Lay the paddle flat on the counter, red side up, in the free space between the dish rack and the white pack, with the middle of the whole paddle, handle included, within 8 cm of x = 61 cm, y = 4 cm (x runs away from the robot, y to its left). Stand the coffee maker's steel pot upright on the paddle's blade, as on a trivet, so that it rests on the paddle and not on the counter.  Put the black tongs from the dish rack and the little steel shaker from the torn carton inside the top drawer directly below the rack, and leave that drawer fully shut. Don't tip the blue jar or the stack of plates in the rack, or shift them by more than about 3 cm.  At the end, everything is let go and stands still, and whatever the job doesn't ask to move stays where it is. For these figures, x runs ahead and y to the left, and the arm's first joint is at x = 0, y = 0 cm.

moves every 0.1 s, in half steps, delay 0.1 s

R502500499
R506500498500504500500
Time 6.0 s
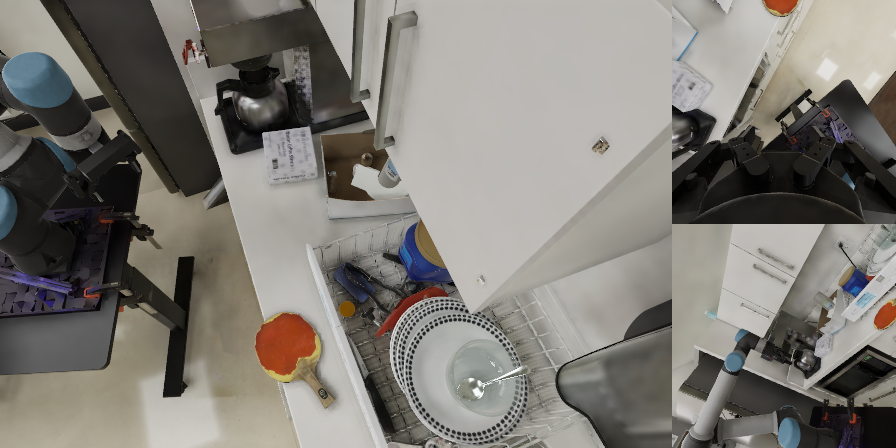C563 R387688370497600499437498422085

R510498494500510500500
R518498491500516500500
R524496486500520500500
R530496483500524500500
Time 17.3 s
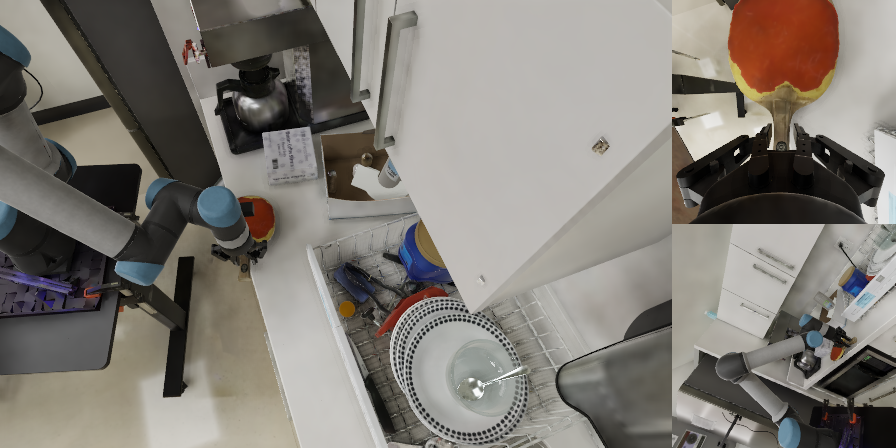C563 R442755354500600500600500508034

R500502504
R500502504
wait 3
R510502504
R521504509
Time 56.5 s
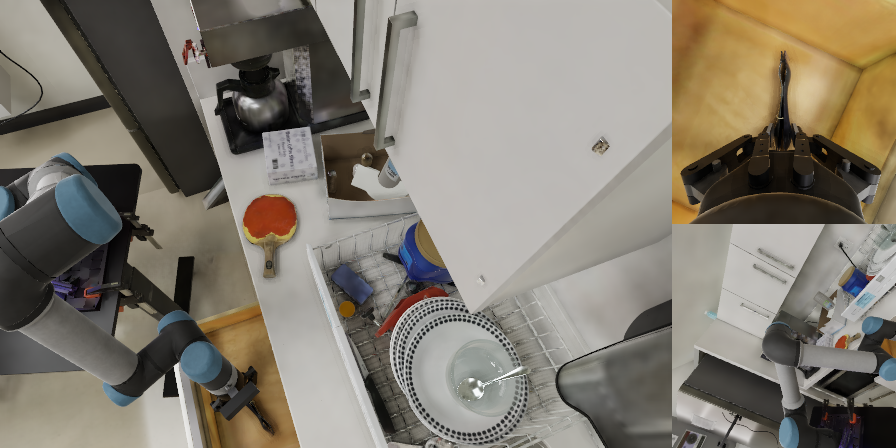C563 R439803277515598484428500431027

R502510499499500498528
R502504499500500500528
R500500500500500500528
R500500500500500500520
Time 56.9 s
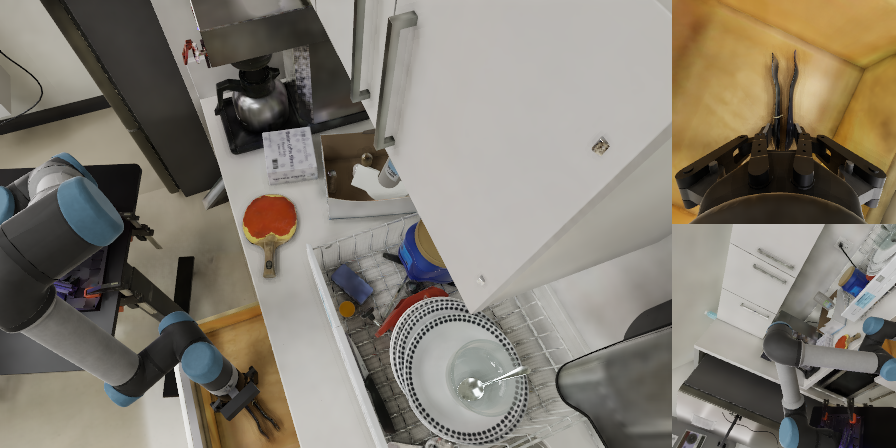C563 R439804277515598484428500431041

R500494500500500500508
R500496500
R502496499
R502496499
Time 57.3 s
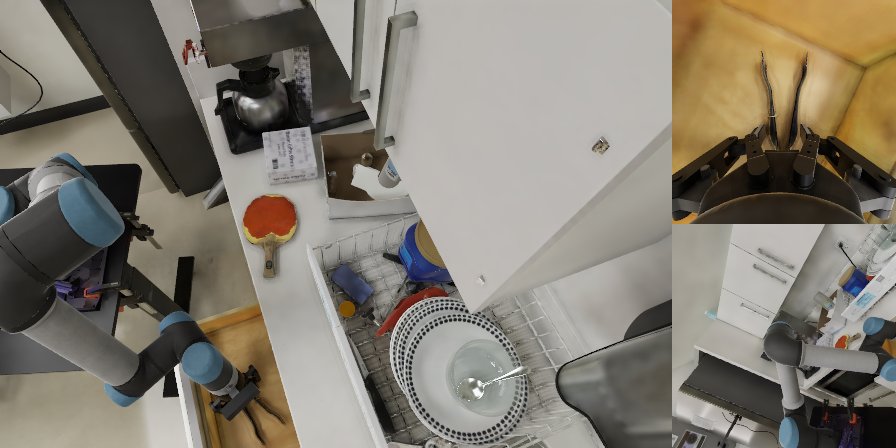C563 R439804277515598484428500431055

R500484500
R500474500
R500464500
R500466500
R500466500
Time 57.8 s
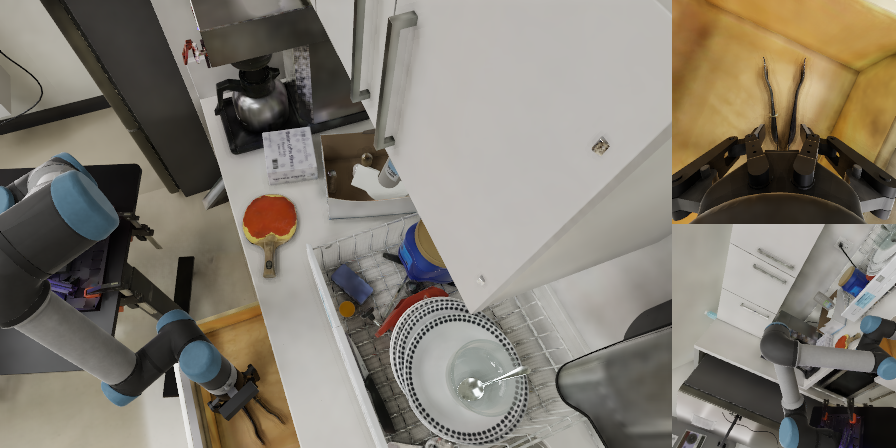C563 R439800277515598484428500431055

R500468500
R500480500
R500490500
hold
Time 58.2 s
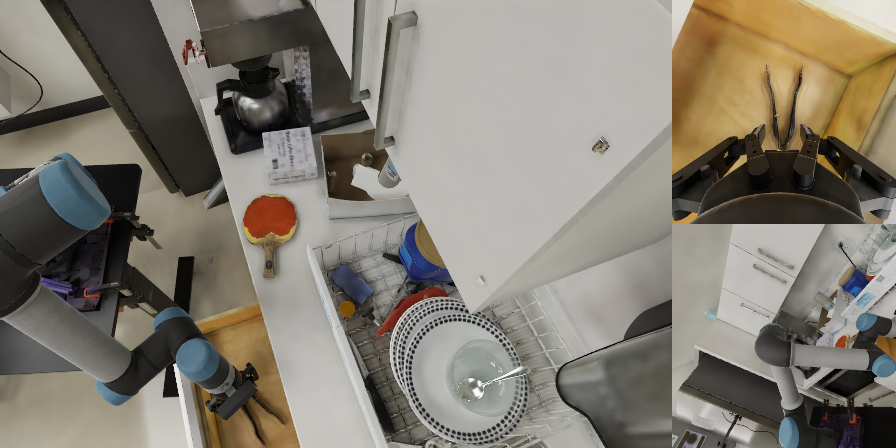C563 R439795277515598484428500431055

hold
R503484507500496500500
R510442530500490500500
R518384564500478500500
R520336600500468500500
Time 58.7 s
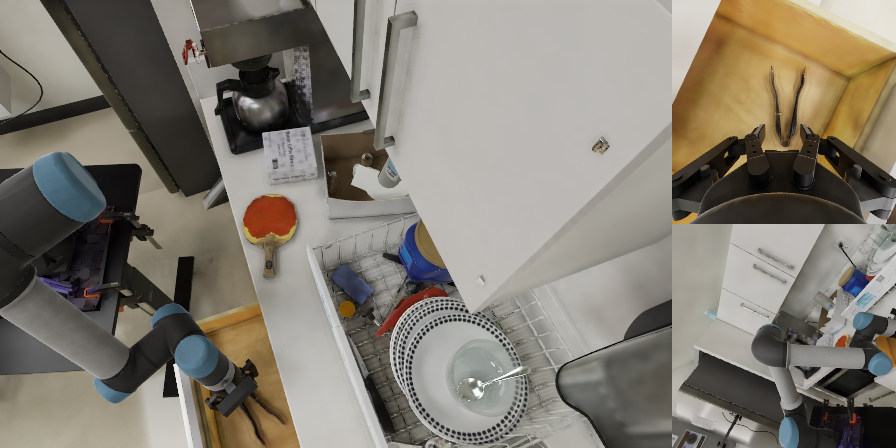C563 R441786281516598485432500427055

R510310630501460502500
R495306649501458502500
R476318657500460500500
R465346646500464500500
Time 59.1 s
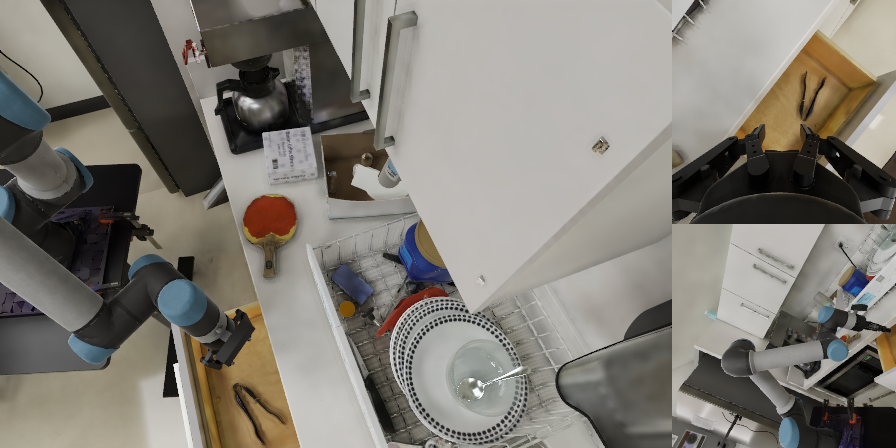C563 R441755303518598489450500414055

R461382620500470500500
R472428579500480500500
R485470537500490500500
R496494512
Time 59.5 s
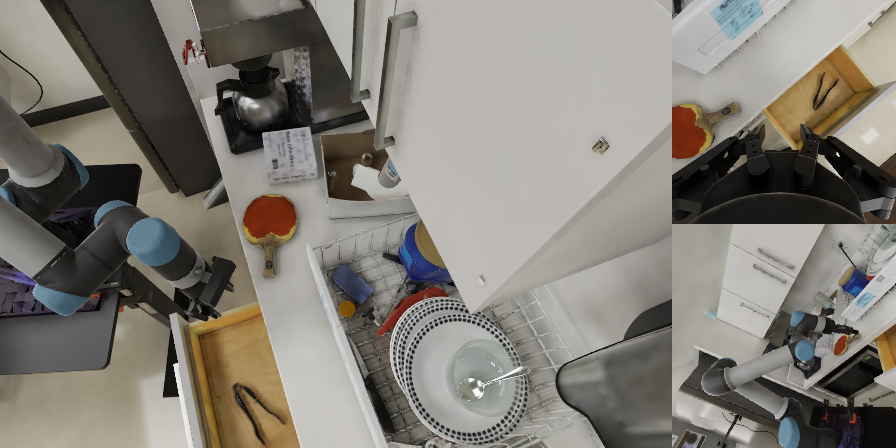C563 R435736322520598492465500406055

hold
hold
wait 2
R513498510
R549492536500492500500
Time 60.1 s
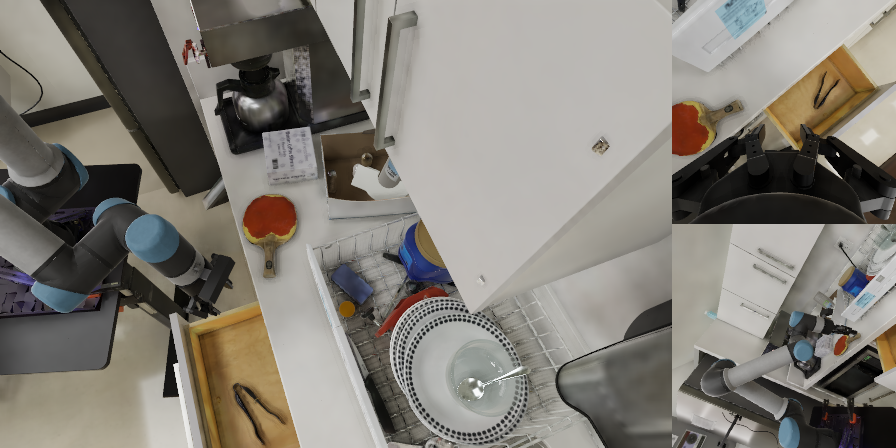C563 R435735323520598493465500406055

R599484578500484500500
R644476629500476500500
R670474681500472500500
R676476732501466502500
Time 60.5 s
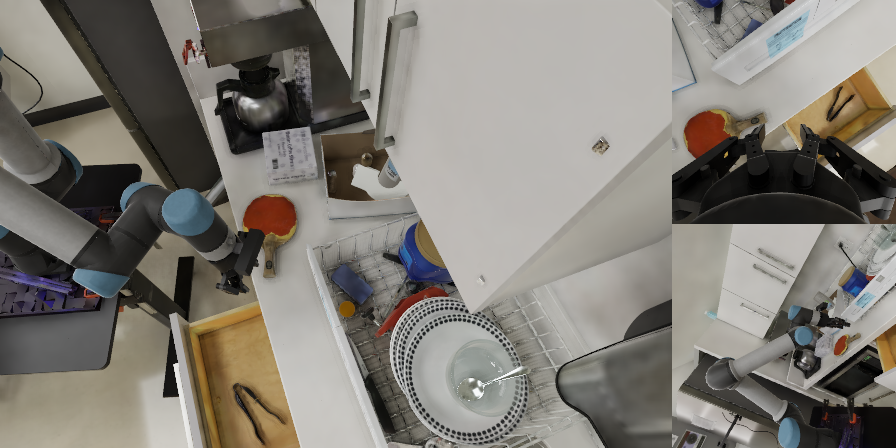C563 R454732339521598495476500403055

R663480775501464502500
R596490685501478502500
R574494695500480500500
R560494720500478500500
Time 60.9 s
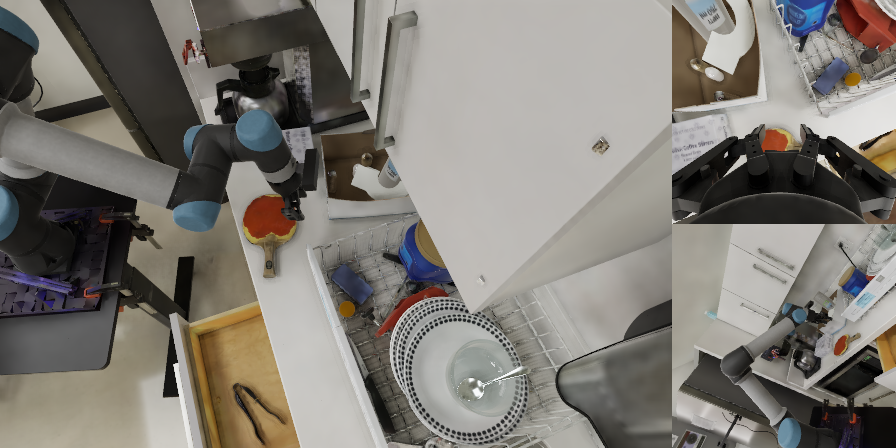C563 R479728380521598499494500400055

R562494782500472500500
R531498727500478500500
R513502646500486500500
R505504565500494500500
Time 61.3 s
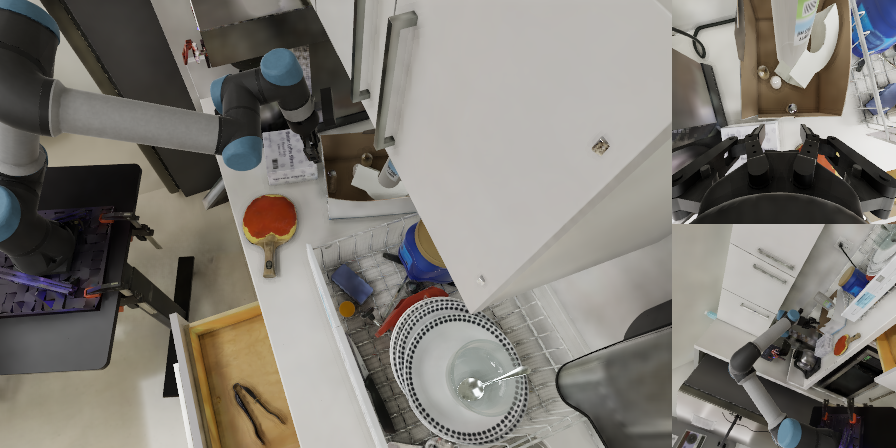C563 R488726422521598502509500400055

R502506514
R502504499
R502504499
R501504497
R499504498
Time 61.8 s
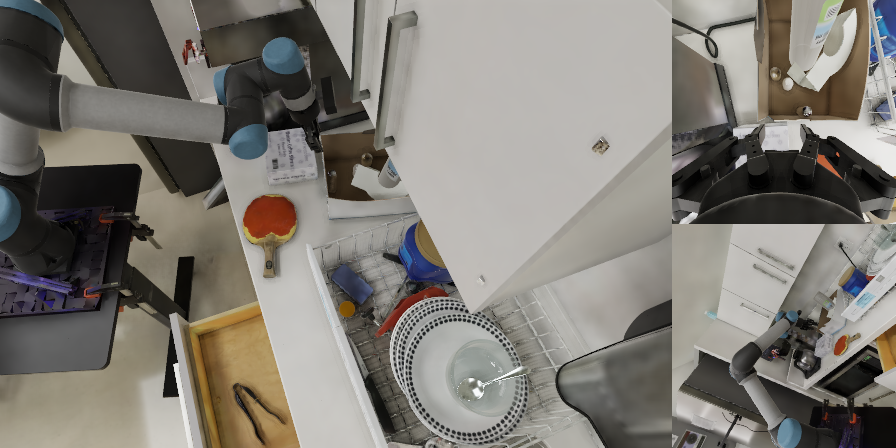C563 R488726427521598502510500401055

hold
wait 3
R507506491499500507500
R515512483498502512500
R521516478500502515500
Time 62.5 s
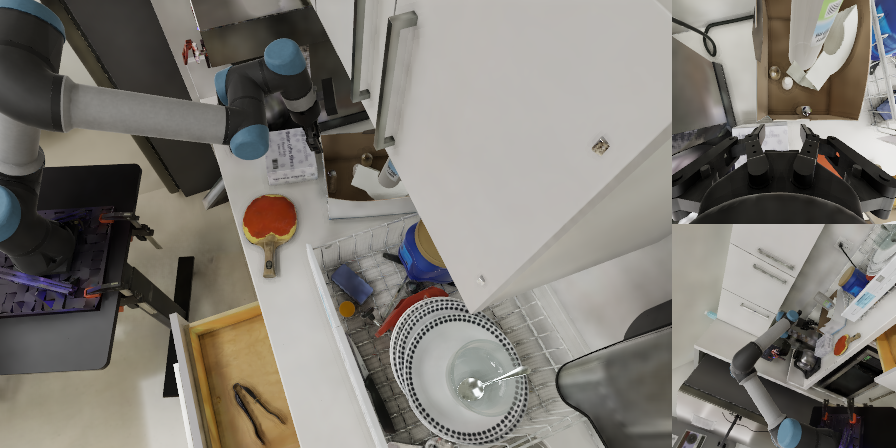C563 R489727427519598502510500401055

R519516479500502515500
R519514477500502515500
R516512481499502513500
R518512480499502513493
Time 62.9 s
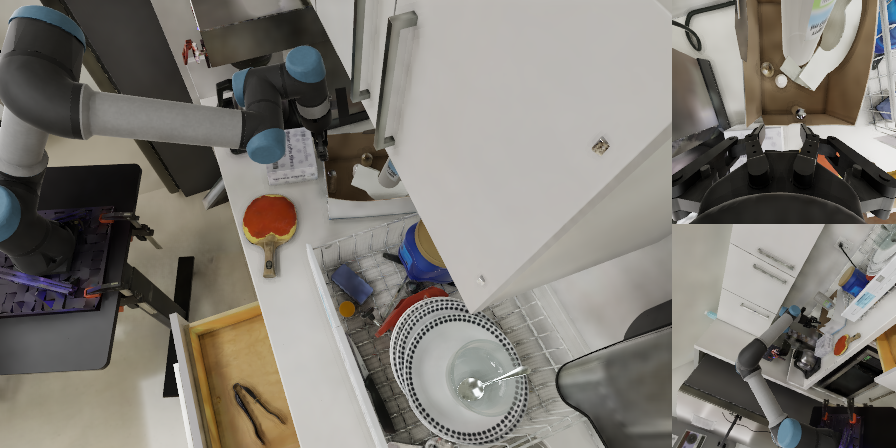C563 R492730423509600501509500400055

R518512480499500513493
R521514476499500513494
R519514477499502513500
R519514479498502516500
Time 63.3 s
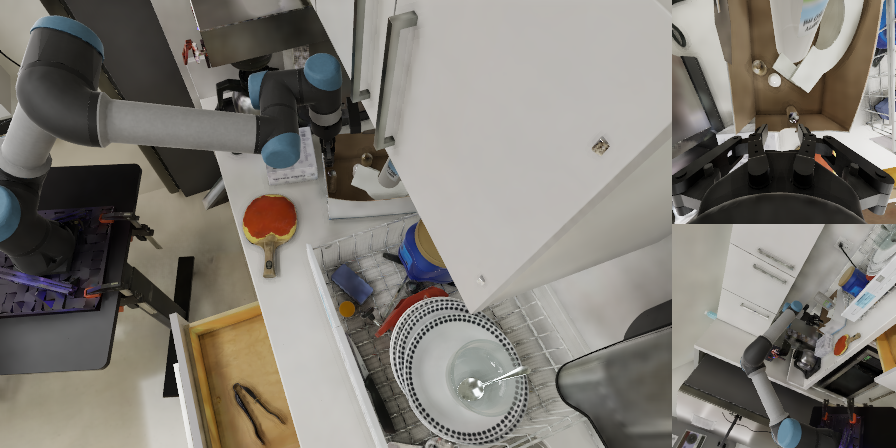C563 R495733419501600500508500400048

R517512482499502513500
R517514482499500513500
R514516481500502511500
R511518485498502512500
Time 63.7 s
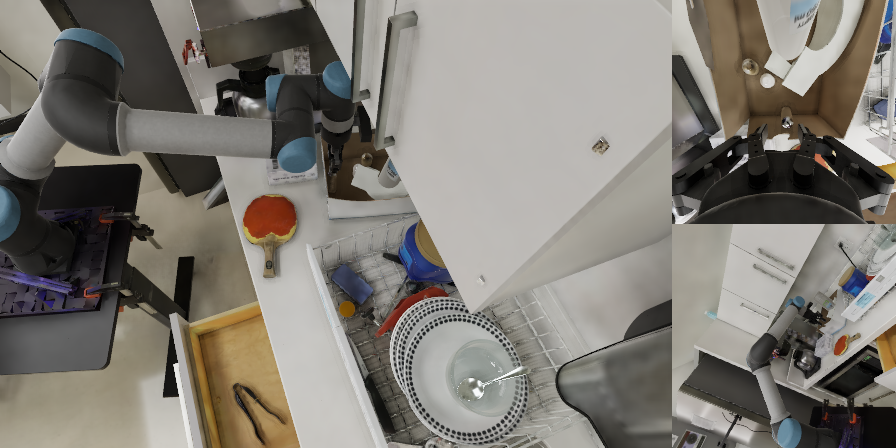C563 R498736416491600499507500400048

R507520486500502511500
R501524493499500509500
R498530496500500506500
R495532498
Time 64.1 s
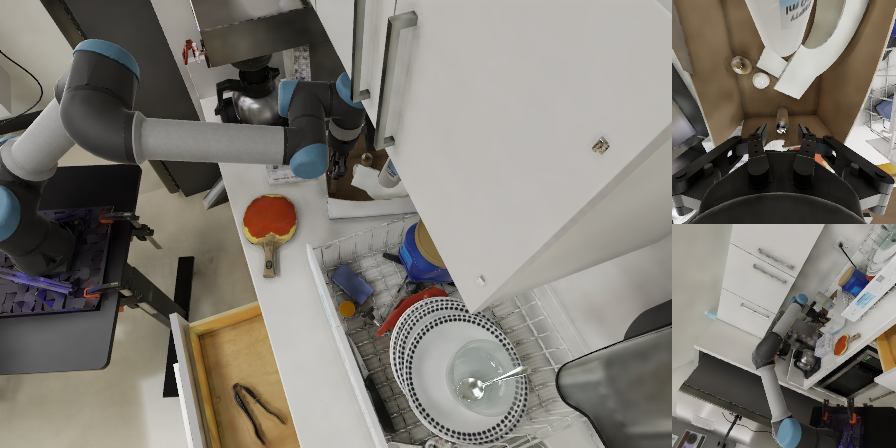C563 R499739414486599499506500400048

R496532500500500504500
R493532499
R496528500
R496524500501500502493
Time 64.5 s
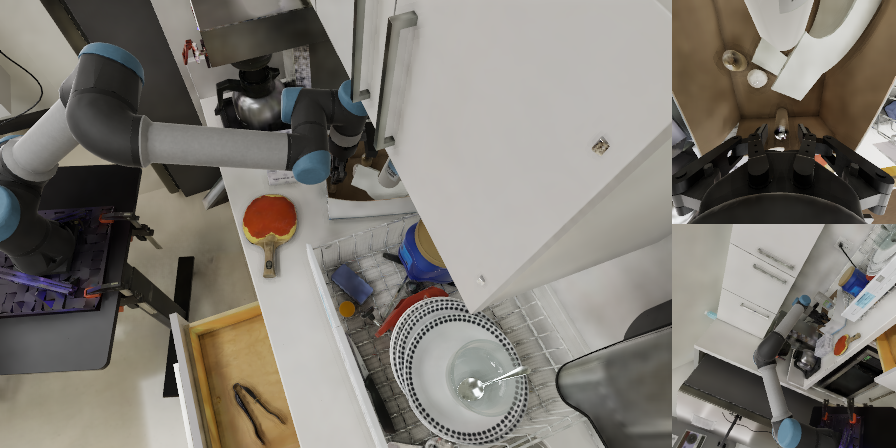C563 R498746414483599499506500400048

R498520501501500502493
R496514502501500502460
R498506501500500500460
R500502500500500500462
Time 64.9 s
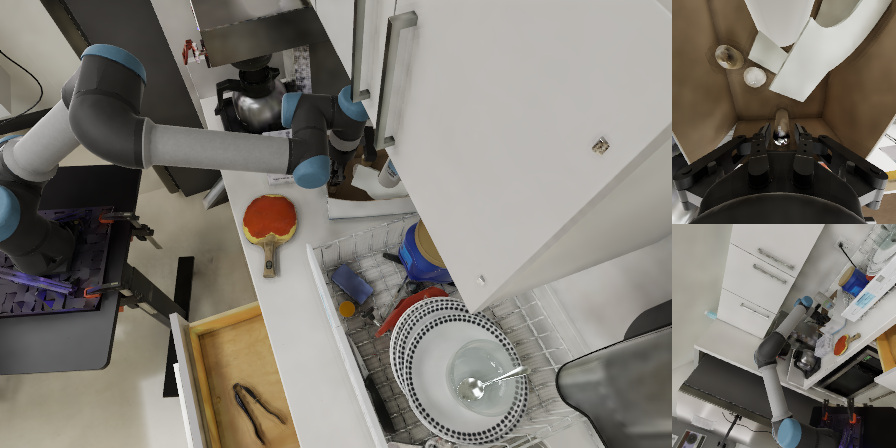C563 R498748414483598499506500400032

R500500500500500500476
R498500501500500500476
R498500501500500500476
hold
hold
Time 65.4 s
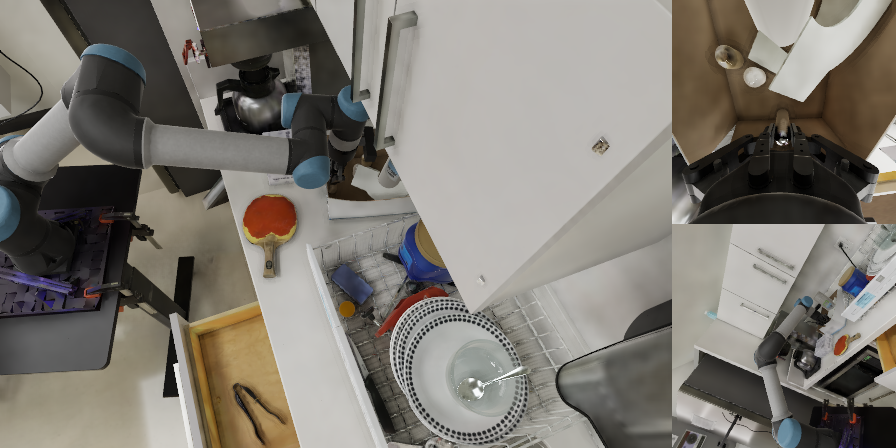C563 R498748414483599499506500400025

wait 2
R500488500499500498490
R502476499500500496490
R503466501501500493490
R503462501501500491490
R504460500501500491490
R504462500499500492490
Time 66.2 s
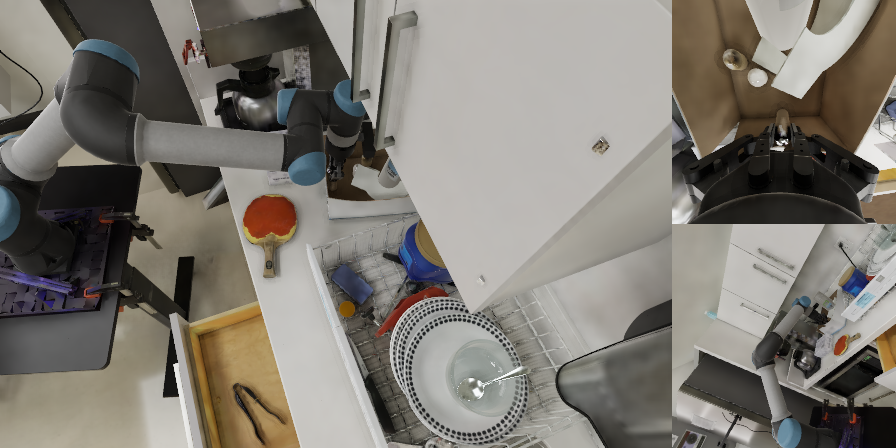C563 R498744414486599499506500400025

R503462501500498489490
R501462502501500487490
R501458502502500484490
R503460501502500484490
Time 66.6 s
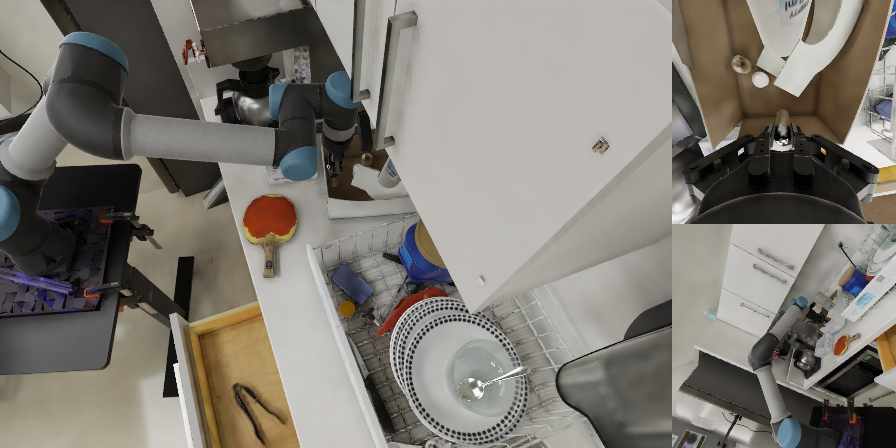C563 R498738414492600499506500400025

R500460500501498482490
R497460499502500480490
R497458499502500478490
R497460499502500480490
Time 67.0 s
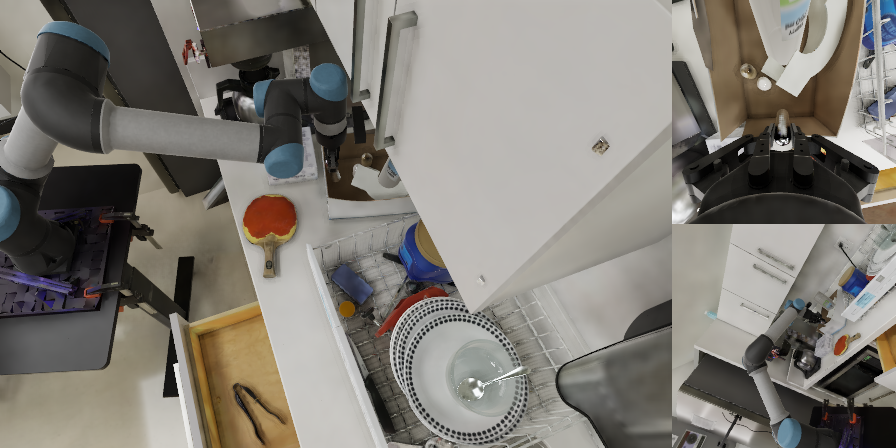C563 R497733414503600500507500400025

R497462499500500485490
R495462498501500487490
R495460498500500489490
R493458499500500489490
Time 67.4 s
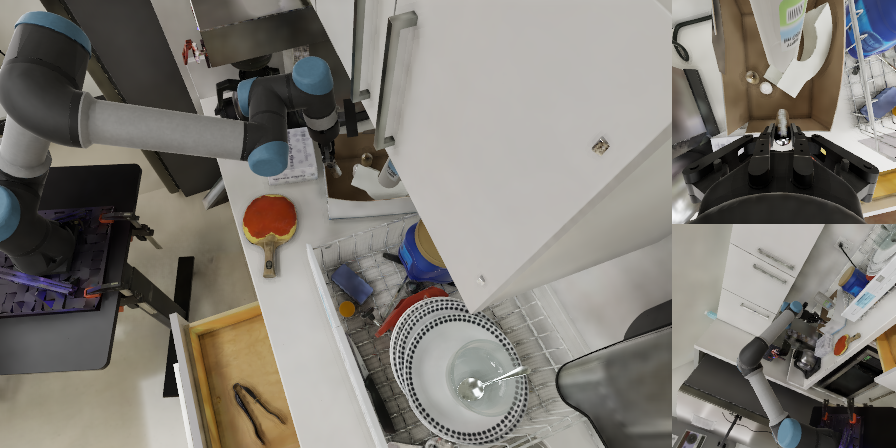C563 R496727413512599501506500400025

R495458498501500491490
R492460497502500488490
R493460499502500488490
R495464498501500491490
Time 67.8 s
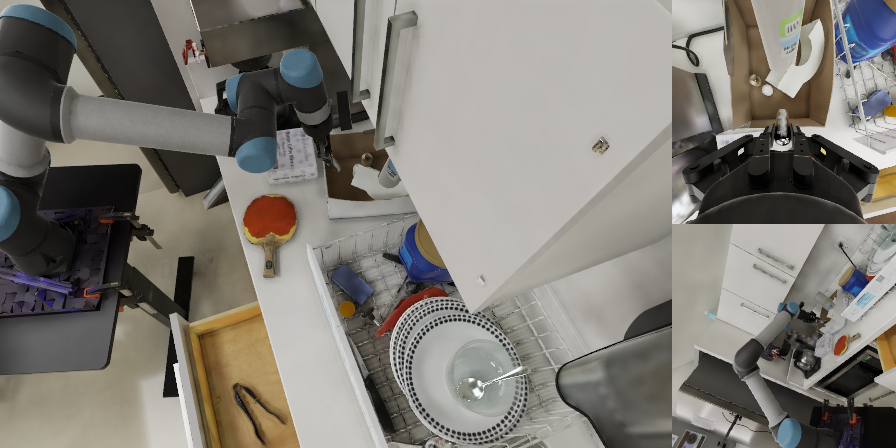C563 R494721413519598501506500400025

R495462498500500494490
R492462497500500494490
R491460495501500491490
R494462496501500493490
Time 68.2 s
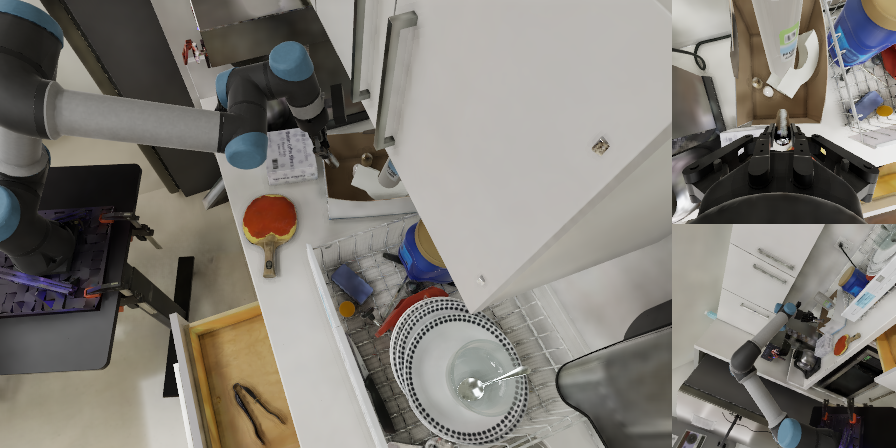C563 R493716413521598501506500400025

R497474497
R499484498
R501490497
R502490499
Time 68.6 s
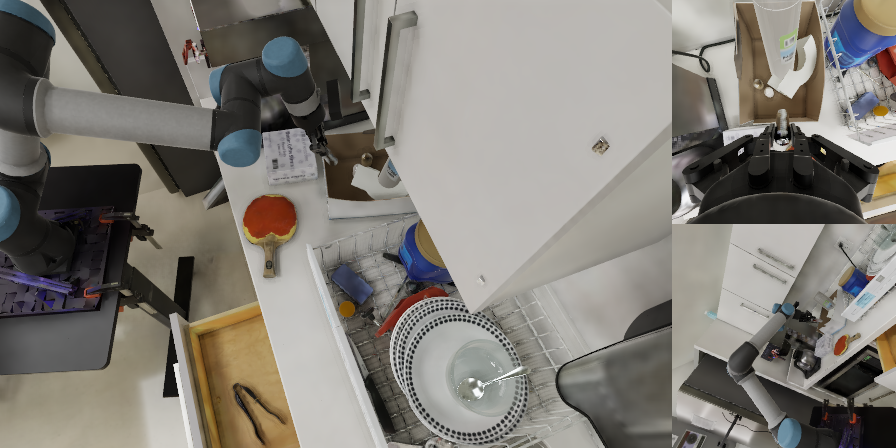C563 R492713412523597502507500400025

R502490499
R502494499
R502496499
hold
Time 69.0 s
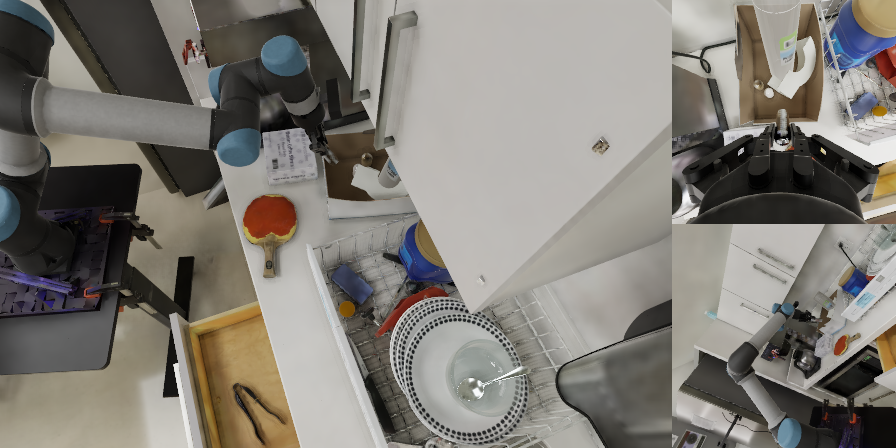C563 R492713412523597502506500400025

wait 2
R495500478500502500490
R481502421499510503490
R452506342499522509490
R416512275500532515490
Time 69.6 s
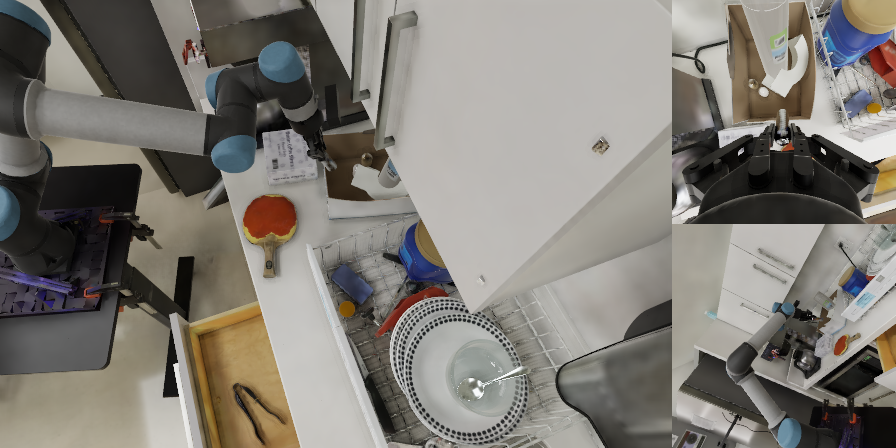C563 R490713404523597501503500400025

R373518239499540520490
R335524233502544521490
R384518334501528513490
R366522350503528514490
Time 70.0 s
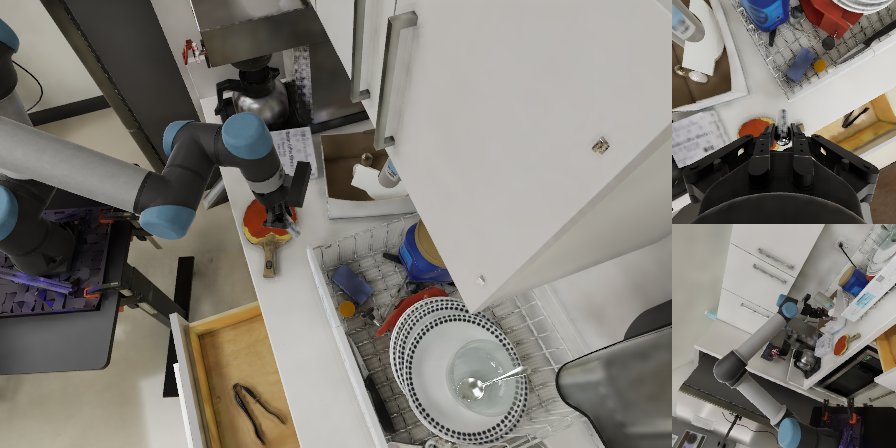C563 R468715359511599497478499402025

R338530355504532516490
R286540327508544520490
R308538376509538516490
R345532419507530512490
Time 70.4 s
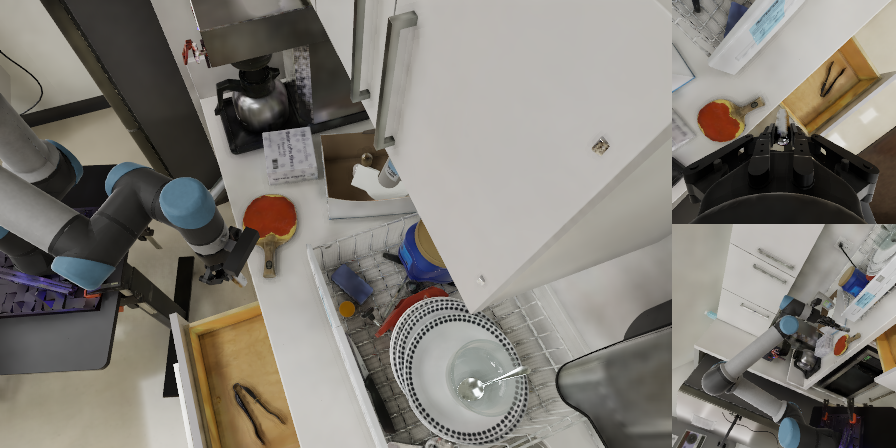C563 R438721332501600499458500409025

R400522457505518507490
R457512485502508504490
R488506498
R499504503
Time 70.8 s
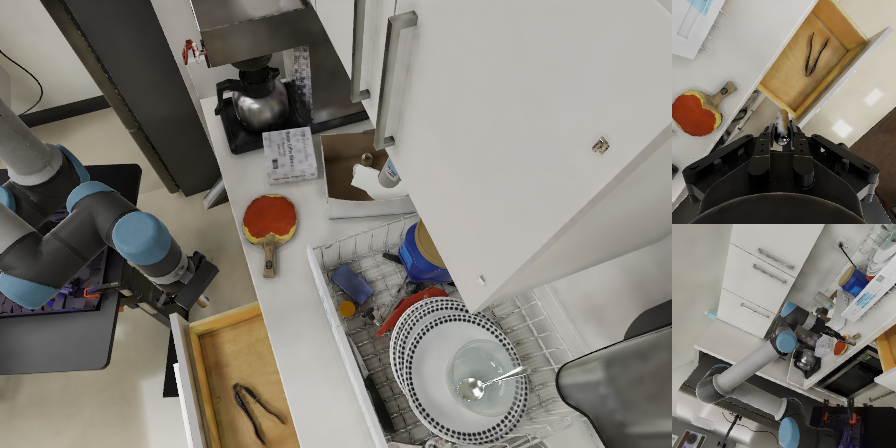C563 R421724323498600501448500415025

R498504501
R499504503
R499504503
R499504503
R498504501
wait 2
R504516494
R516554476503502503490
R530610453505506507490
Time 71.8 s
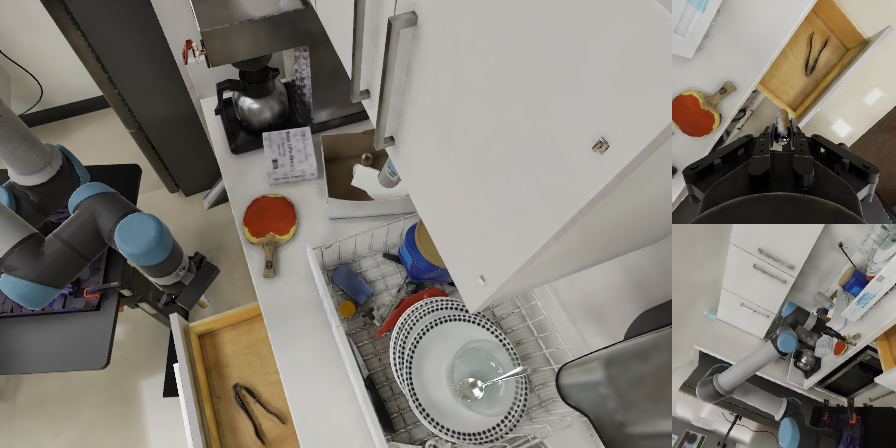C563 R422726323497600502448500415025

R538662435506508510490
R534696430507508512490
R521710435507508512490
R505704448508510510490
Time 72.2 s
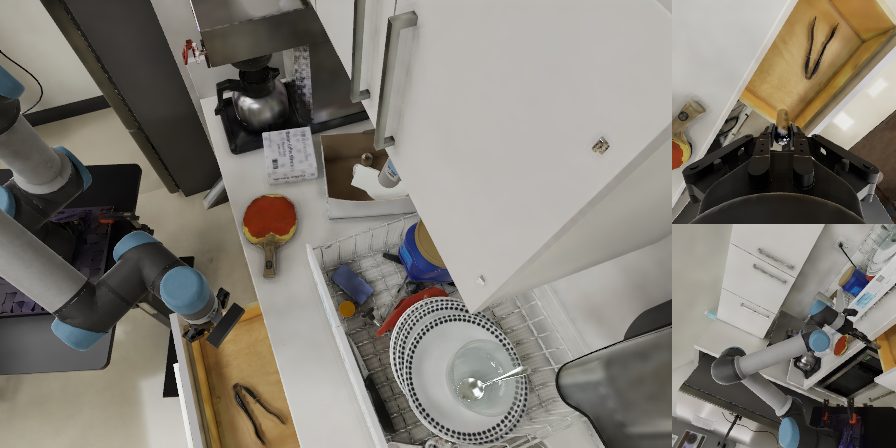C563 R427755312491599506445500417025

R496672463506508508490
R493612479504506505490
R498550490
R500510494
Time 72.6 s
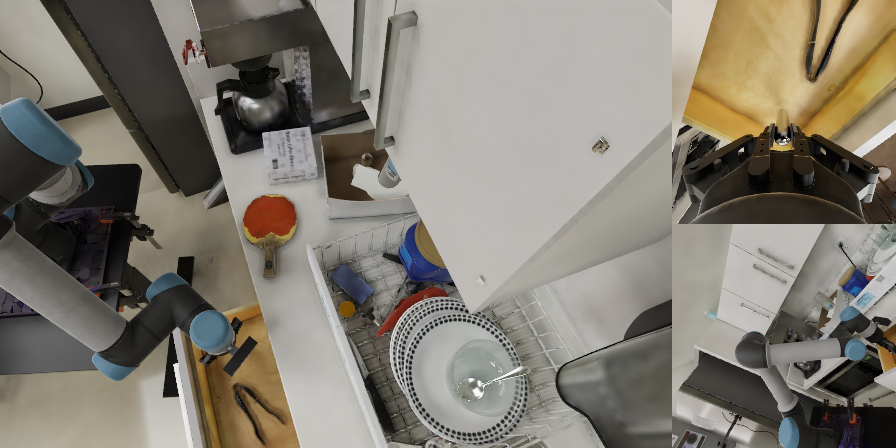C563 R427784307486598510441500419025

R500500496
R500500496
R501500497
R501500497
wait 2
R501512497
R501524497
R500530500
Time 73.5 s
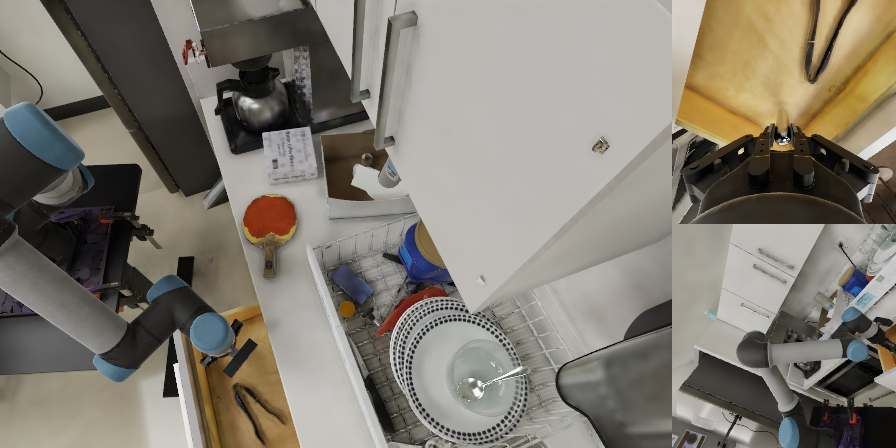C563 R427785306486598510441500420025

R500524500
R500518500
R500516500
R500510500500500500522
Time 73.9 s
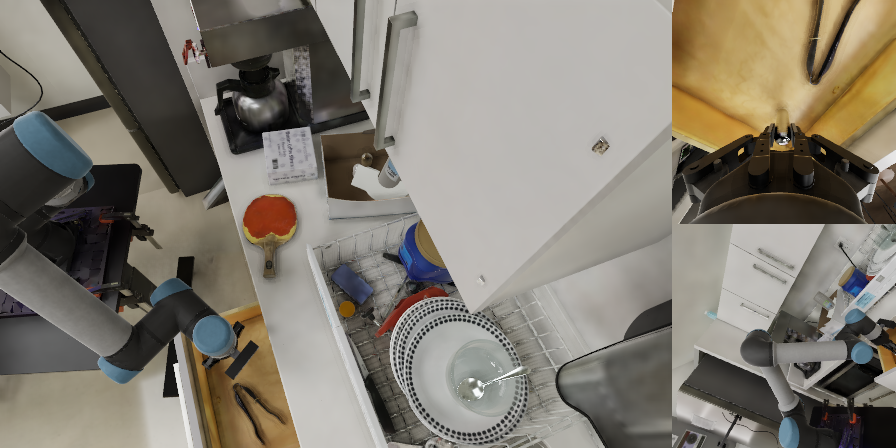C563 R427790306486598510441500420025

R500504500500500500522
R500500500500500500522
R500500500500500500515
hold
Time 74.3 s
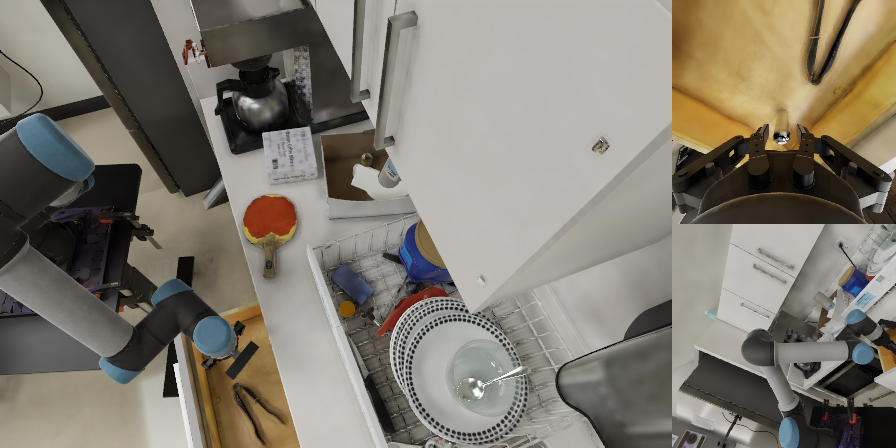C563 R427791306486598510441500420045

hold
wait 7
R500488500
R500476500
R500466500
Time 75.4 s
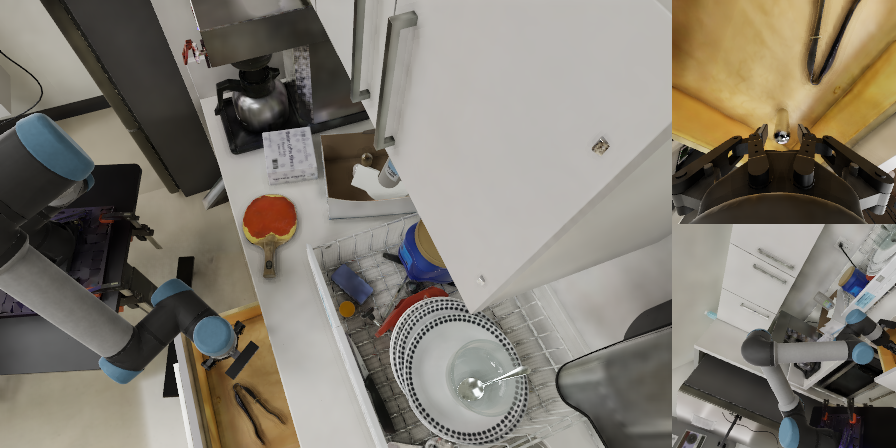C563 R427789306486598510441500420047

R500464500
R500464500
R500464500
R502468499
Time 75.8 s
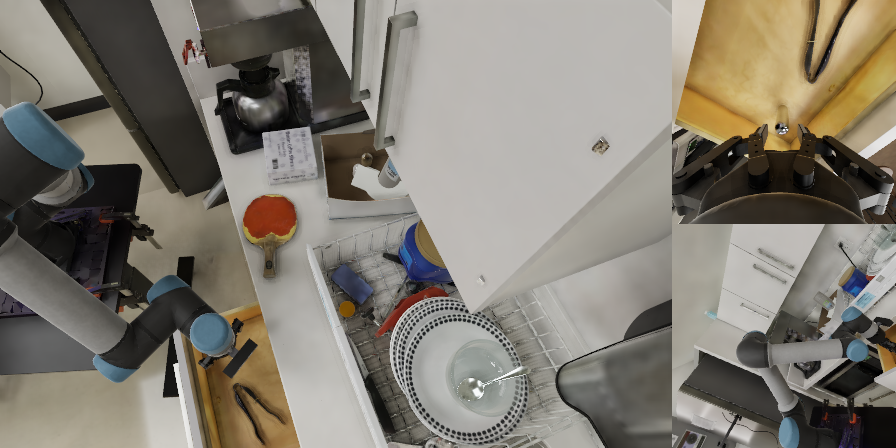C563 R427784306486598511441500420047

R502480499
R502490499
R500496500
R500496500
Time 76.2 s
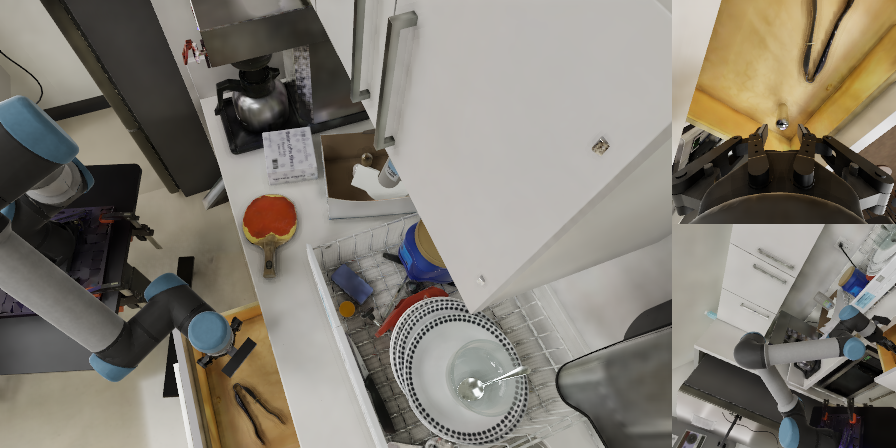C563 R427781306486598511441500420047

R500496500
hold
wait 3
R496488500500490496500
R492478497501482493500
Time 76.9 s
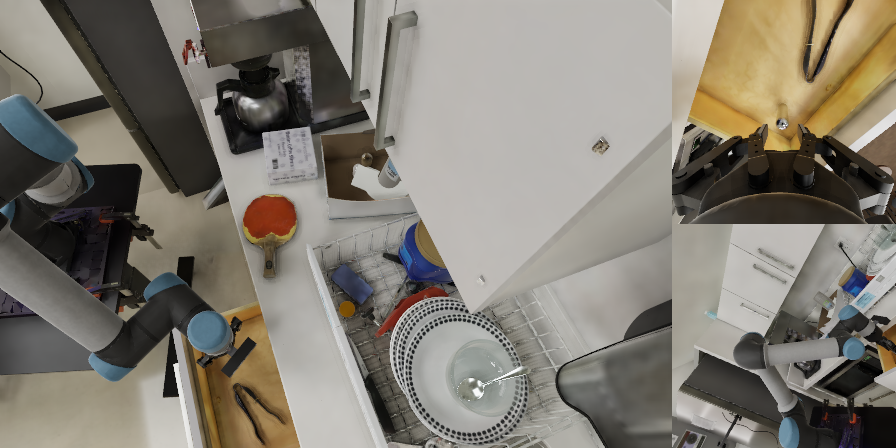C563 R427780306486599510441500419047

R490470496502478488500
R490470496502478488500
R490470496502478488500
R489472494500478489500
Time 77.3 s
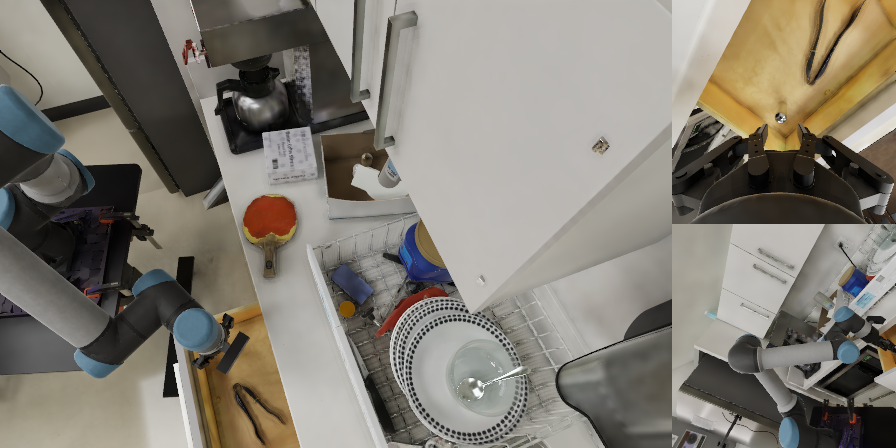C563 R425775306491599510452505412047

R485476495500480489500
R483478496500480489500
R481482497502480488500
R480484498502480488500
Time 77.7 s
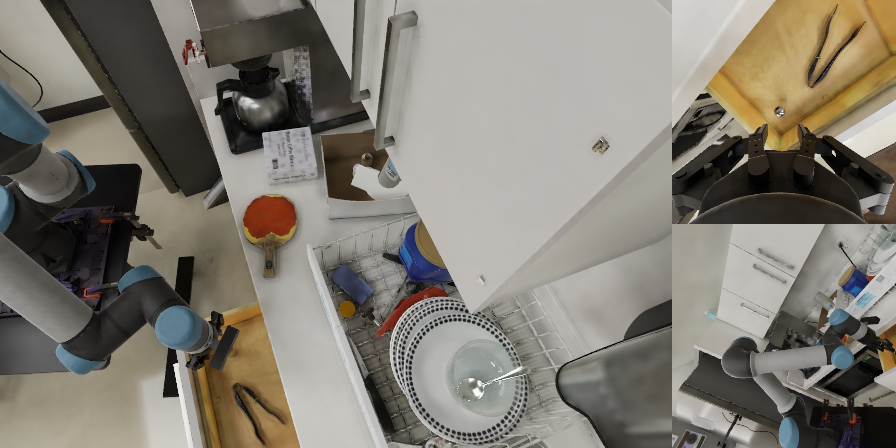C563 R422771305497600509465508407047

R476488499501480491495
R476490499501482491495
R472494501501482491489
R470498501501482491494
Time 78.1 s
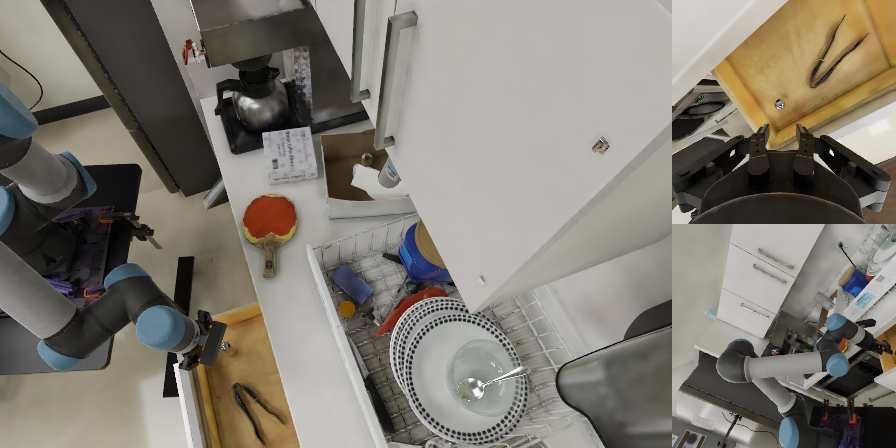C563 R418769305502599510477510403042

R468498502501482491495
R470500501501484491500
R470498500501484491494
R470500500501484491494
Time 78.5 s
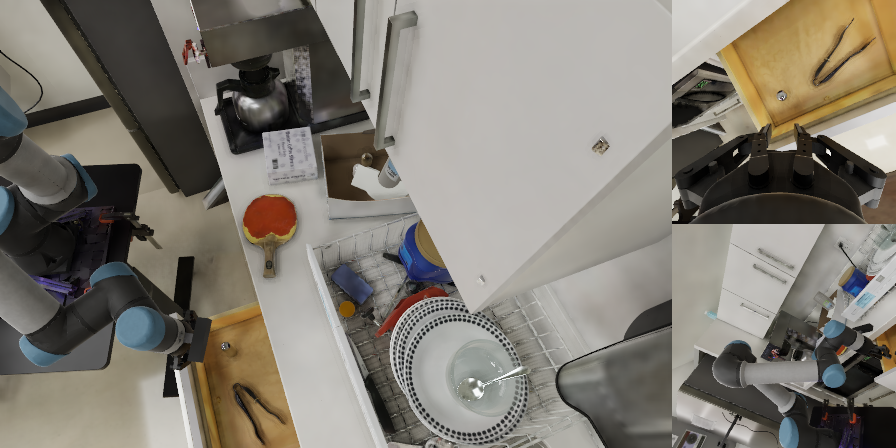C563 R412768306506599511489512401036

R468500500501482491495
R468500502501482491500
R468500502501482491494
R470500501501484491494
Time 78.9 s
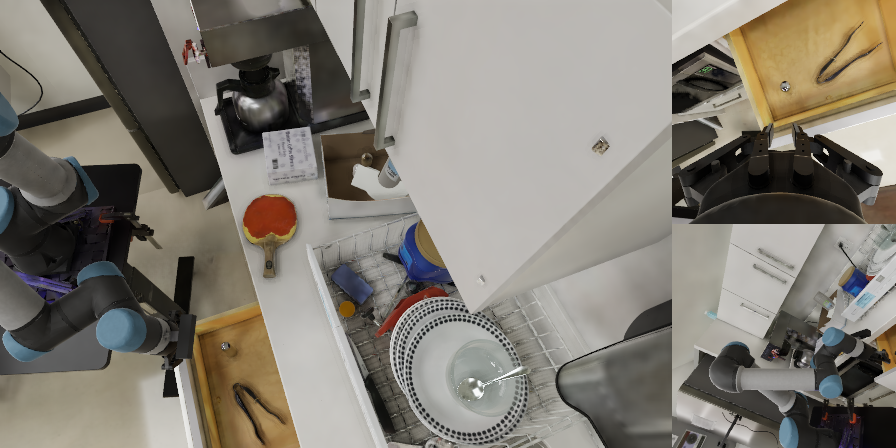C563 R406768306510599513500513401030

R468500502501484491494
R470500501501484491500
R468500502501482491494
R470500500501482491494
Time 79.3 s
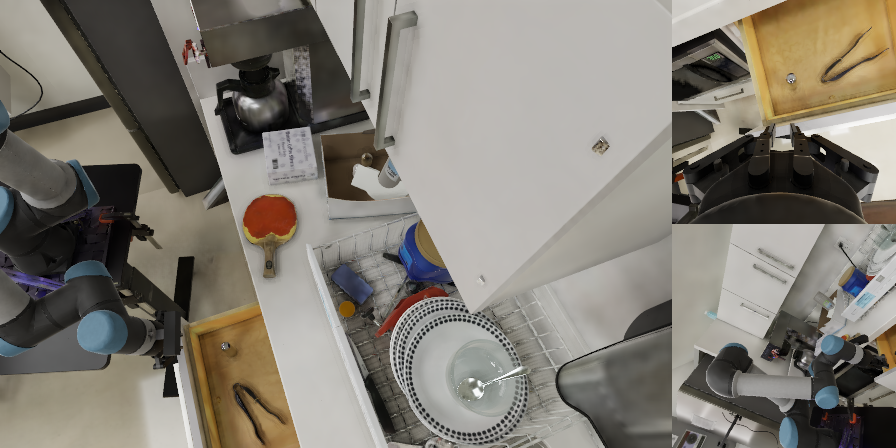C563 R400768307515598515513513402023

R468500500501482491495
R468500500501484491500
R470502501501484491500
R473502503501484491500
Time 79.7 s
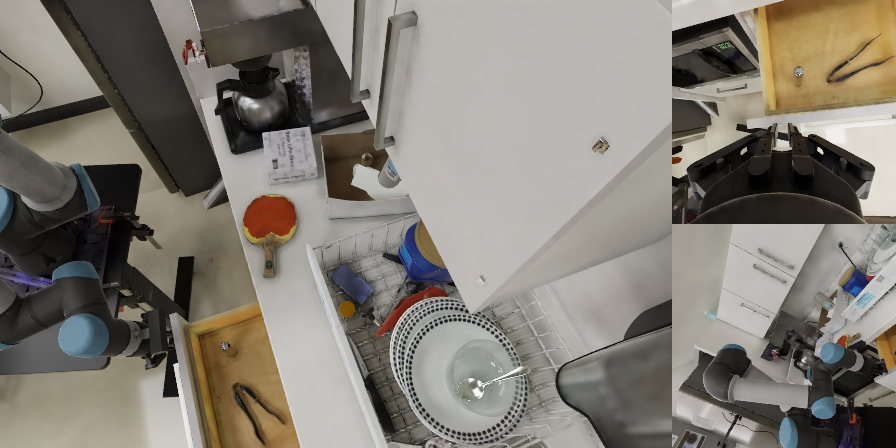C563 R395768307518597517523513404018

R475506502501484491494
R477506501501484491494
R478510500501484491491
R481512501501482491500
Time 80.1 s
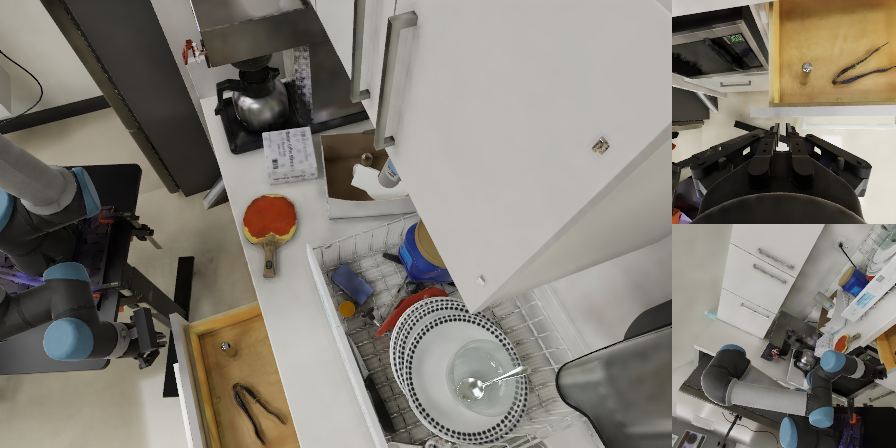C563 R390769307521596520534512407012

R484518502501482491500
R486520502501484493500
R488522503501484493500
R490524502501484493500
